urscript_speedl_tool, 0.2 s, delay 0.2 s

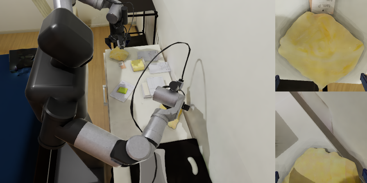R 205 842 558, 28 80 53, 89 0 -46, 103. L -132 799 986, -2 100 8, -96 0 -26, 103. Camera 879, 0 80 60, 100 0 0

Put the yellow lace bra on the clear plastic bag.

speedl(in_tool([-0.009, 0.000, 0.013, 0.00, 0.00, 0.00]), a=5) # right
rq_move(0) # right
speedl(in_tool([0.000, 0.000, 0.000, 0.00, 0.00, 0.00]), a=5) # left
rq_move(0) # left
